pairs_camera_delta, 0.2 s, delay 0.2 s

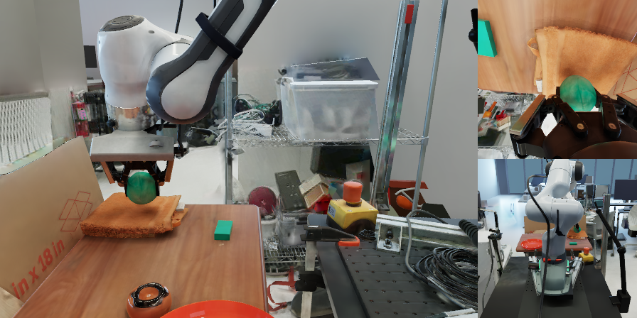R -199 66 781, -5 81 58, -99 2 -12, 57. Camera 348, 0 -96 -28

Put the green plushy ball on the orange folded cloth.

position x=-1 y=+14 z=+3 rotation rx=-1.5 ry=+1.5 rz=-0.7 grip=-39
